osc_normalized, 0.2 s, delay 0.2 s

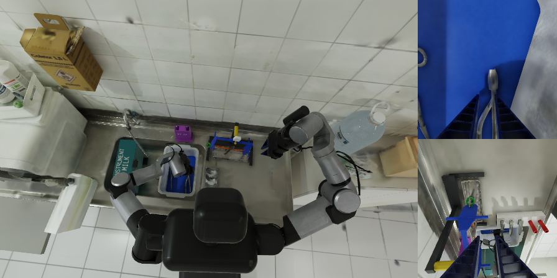R 355 -236 425, 1 23 -97, -100 9 1, 24. L 324 147 27, 7 -11 -99, 11 -99 12, 24. Camera 53 12 1326, 37 0 -93, 2 -100 1

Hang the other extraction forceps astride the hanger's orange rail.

[0.000, 0.000, 0.000, 0.000, 0.000, 0.000, 0.54, -0.003, 0.016, -0.001, 0.030, 0.002, 0.001, 0.53]
